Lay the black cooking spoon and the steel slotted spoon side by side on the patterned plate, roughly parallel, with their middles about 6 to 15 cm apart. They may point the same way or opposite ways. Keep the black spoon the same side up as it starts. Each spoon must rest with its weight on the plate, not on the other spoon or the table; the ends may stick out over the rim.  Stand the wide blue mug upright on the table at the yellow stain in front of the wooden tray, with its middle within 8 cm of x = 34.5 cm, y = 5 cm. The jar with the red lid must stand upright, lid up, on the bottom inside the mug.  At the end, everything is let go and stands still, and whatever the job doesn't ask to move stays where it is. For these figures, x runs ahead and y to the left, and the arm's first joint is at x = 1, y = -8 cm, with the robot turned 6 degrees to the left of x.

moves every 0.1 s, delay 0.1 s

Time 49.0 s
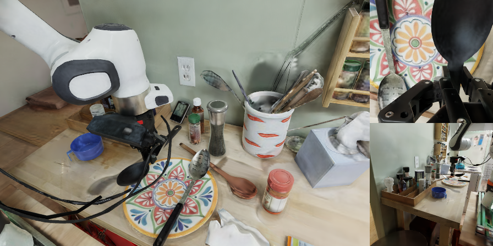C536 R467609354503600499411503546020e384469313

R497523463500498498490
R498518473
R498520484
R499521491
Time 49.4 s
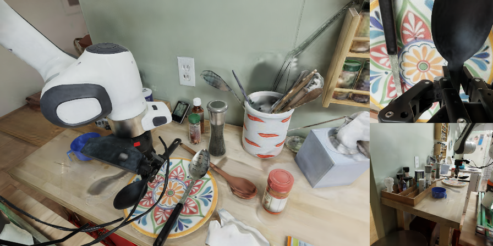C536 R466615346503600500411503546020e386470313

R499522495
R499521496
R499518497
R498515498
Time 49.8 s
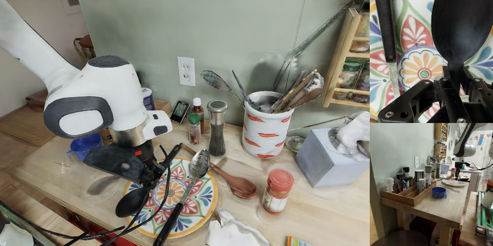C536 R467620345504600499411504546020e390470315

R498512499
R498511500
R498511501
R498510501
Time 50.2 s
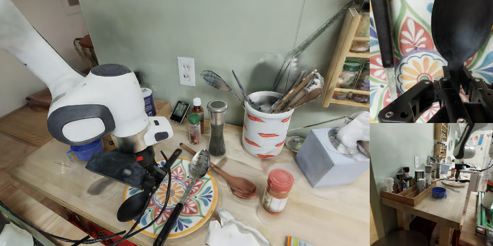C536 R467623344504600499411504546020e394471318

R498507500
R499504500
R499502500
hold
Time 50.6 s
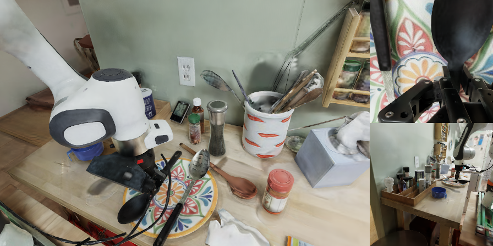C536 R466625344504600499411504545020e396472319

hold
hold
hold
hold
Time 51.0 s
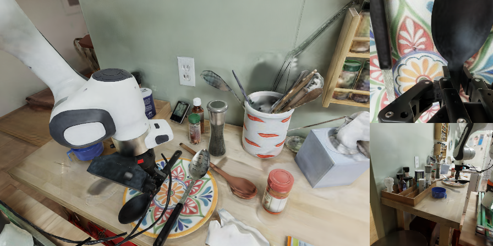C536 R467625344504600499411504545020e396472319

hold
hold
hold
hold
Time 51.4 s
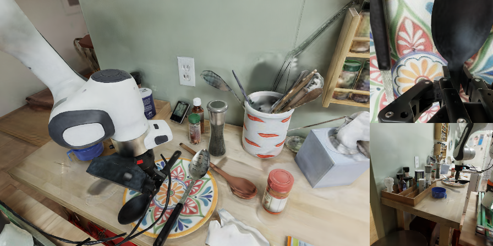C536 R466625344504600499411504545020e396472319

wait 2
R500499500501500500518
R500499500501500500518
R500499500500500500518
R500499500500500500510
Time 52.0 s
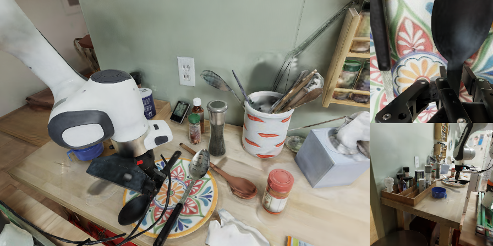C536 R466625344504600500411504545037e396472319

hold
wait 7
R500489500
R500479500
R499463500
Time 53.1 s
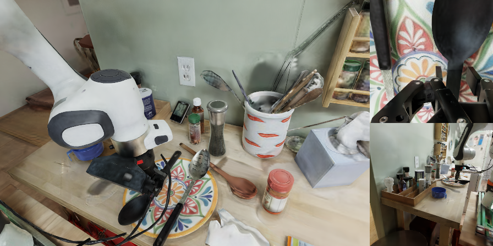C536 R467624345505600500410505544038e394471317

R497449499
R514439495
R532434492
R545446489499502501510
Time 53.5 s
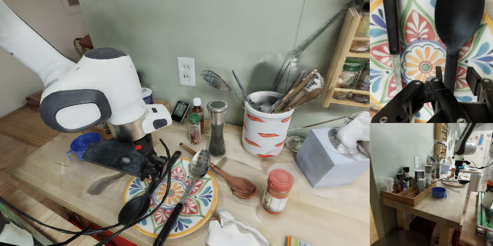C536 R470610345506600501410505544038e385470312

R549461487498501501510
R548476487498500502507
R548487488497499503510
R551493489497499504510
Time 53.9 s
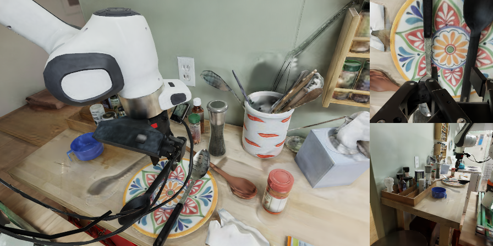C536 R483598342508600502411506545049e384469309

R553496491497499504510
R554499492497499505513
R555501493498498505509
R555501494498497505507
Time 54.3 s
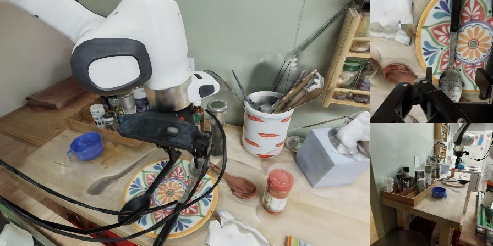C536 R497594340508600501411507544068e392470313

R555502494498497506510
R555502494498496506510
R556503494499496506510
R556503495499496506512
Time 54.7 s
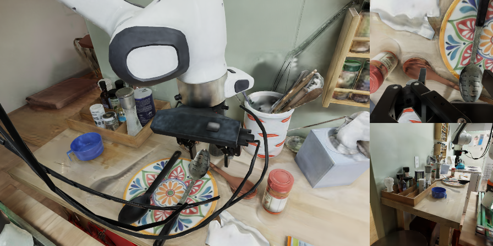C536 R511592337506600500409506541078e402473318

R556504495499496506510
R556504496499496506507
R556504496499497505500
R555505497500498505500
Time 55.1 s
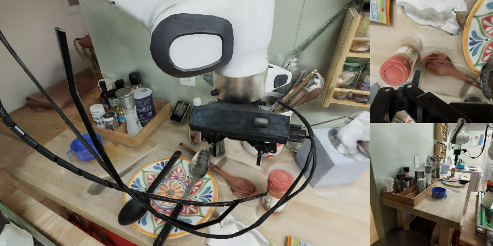C536 R525590335504600499408504539088e412478322

R550506498500498504500
R542507499500498504500
R535508500500498504500
R529508502501499504500
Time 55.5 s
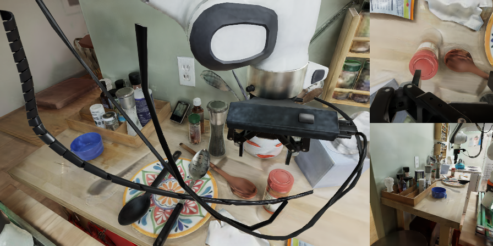C536 R538589332504600498407504538088e421483324

R524508503501499504500
R520509503501499504500
R517509503501499504500
R515510503501499504500
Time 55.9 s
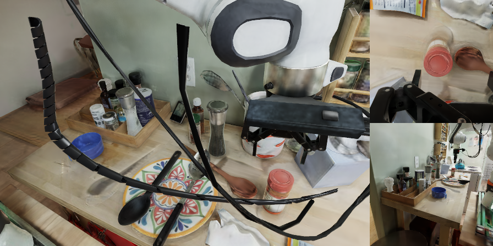C536 R543588332504600498407505537088e426487325

R514510503502499504500
R513510503502499504500
R512510504502499504500
R509510504502499504500
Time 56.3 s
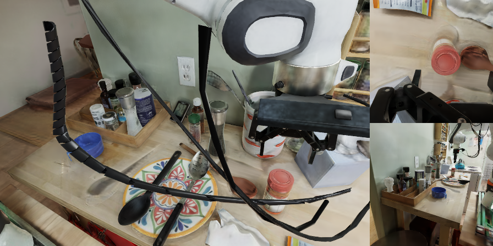C536 R546587331504600498407504537088e428488325

R506511505502499504500
R503511506502499504500
R502511506502499504500
R501511506502499504500
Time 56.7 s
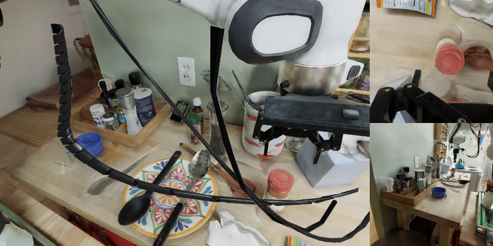C536 R548588331503600498407503537088e430490326

R502510504501500503500
R502507502
R501504501
hold
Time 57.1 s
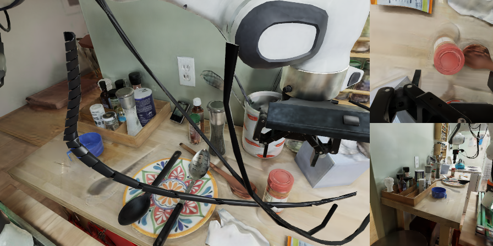C536 R548591332500600499407501537088e432492326

R499498500
R499497500
R498498500
R498499500
